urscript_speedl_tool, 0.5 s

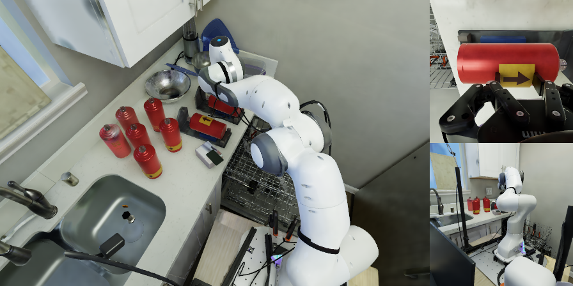R 45 767 813, 9 98 19, -88 -1 47, 55. Camera 878, 0 83 56, 100 0 0

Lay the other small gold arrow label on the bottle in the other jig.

speedl(in_tool([0.002, -0.002, 0.004, 0.00, 0.00, 0.02]), a=5)
rq_move(40)
